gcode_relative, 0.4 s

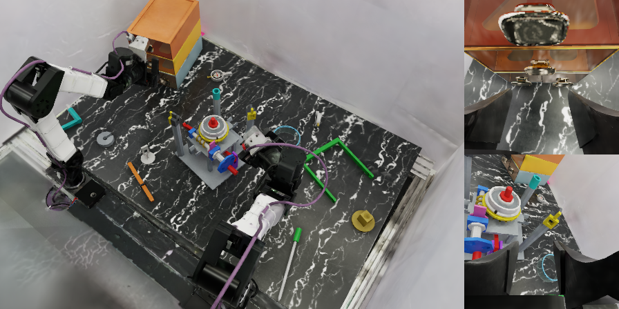R 350 -119 230, 39 92 -9, 81 -29 51, 50. L 423 376 105, 87 26 -41, 28 -96 0, 80. Camera -167 -423 1105, 42 31 -85, 60 -80 1

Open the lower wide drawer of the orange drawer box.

T1 G91 G1 X0.0 Y0.0 Z0.0 A0.0 B0.0 C0.0 S49.9
T2 G91 G1 X7.3 Y1.8 Z0.0 A0.1 B0.2 C0.2 S71.8
